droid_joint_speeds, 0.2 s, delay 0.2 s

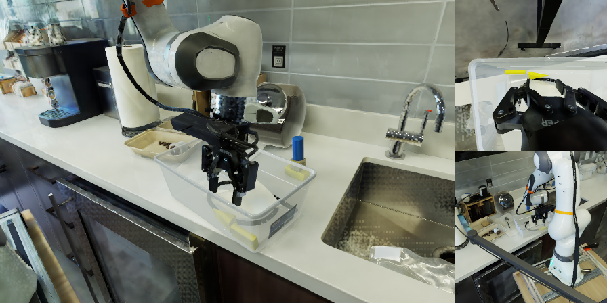R joints 10 18 -19 -142 4 147 -11, 403 -77 65, -22 -2 -97, 2 100 -3, 70. Camera 81 -439 419, 61 65 -45, 71 -70 -6

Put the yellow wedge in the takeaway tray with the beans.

[-0.01, 0.00, 0.00, -0.01, 0.02, 0.01, -0.02, 0.16]
